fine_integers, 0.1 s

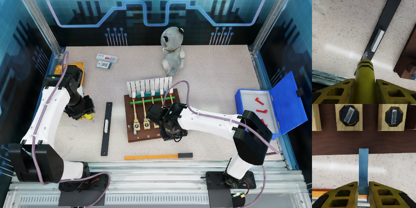R 175 -67 85, 16 -6 -99, 15 -99 9, 9. L 227 282 177, 7 -8 -99, 40 -91 10, 21. Camera -173 7 956, 50 0 -87, -1 -100 0
17508,-6724,8469,30474,2368,2338,889,22738,28182,17737,29835,6238,781,2063

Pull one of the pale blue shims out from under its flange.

17294,-6373,9936,30867,2356,2321,0,22736,28165,17729,29839,6226,773,0
